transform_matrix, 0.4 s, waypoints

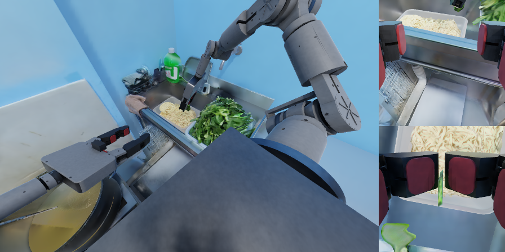R 671 -491 245, 32 9 -94, 34 -94 3, 2. L 551 -85 388, 35 -84 -42, -92 -38 -1, 106. Base. Head -42 50. Camera 122 -40 856, 48 -44 -76, -67 -74 0
right matrix: 0.881 0.344 0.323 0.671 0.334 -0.938 0.089 -0.491 0.334 0.029 -0.942 0.245; gripper: 0.002
left matrix: 0.152 -0.924 0.351 0.551 -0.388 -0.383 -0.838 -0.085 0.909 -0.009 -0.417 0.388; gripper: 0.106
base: 0.000 0.000 0.000
head: -0.733 0.872

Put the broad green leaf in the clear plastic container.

right matrix: 0.873 0.210 0.439 0.708 0.188 -0.978 0.094 -0.508 0.449 0.000 -0.893 0.153; gripper: 0.000
left matrix: 0.151 -0.924 0.352 0.551 -0.388 -0.382 -0.838 -0.085 0.909 -0.010 -0.417 0.388
head: -0.730 0.874
